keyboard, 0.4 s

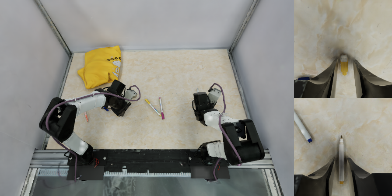R 286 922 456, 45 65 62, 81 0 -58, 22. L -196 924 445, 26 94 22, 65 0 -76, 27. Camera 941, -4 86 50, 100 5 0

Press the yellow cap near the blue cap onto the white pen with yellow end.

R> x22 L> x27
